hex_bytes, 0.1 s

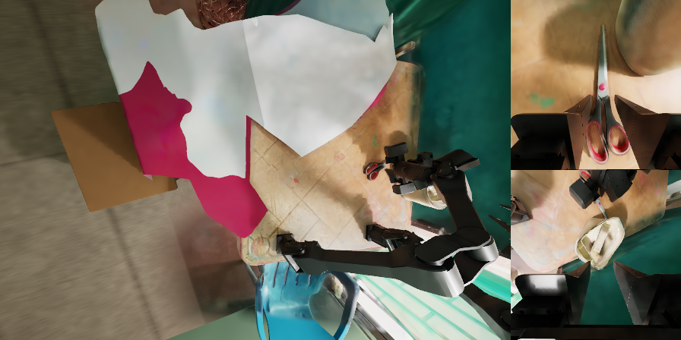R 803 261 -158, 10 94 33, 31 -34 89, 35. L 671 490 -28, 37 92 14, 34 0 -94, 35. Camera 515, 25 97 -7, 97 -25 0

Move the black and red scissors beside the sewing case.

80080080080080080093A7BD7E9746800800800968
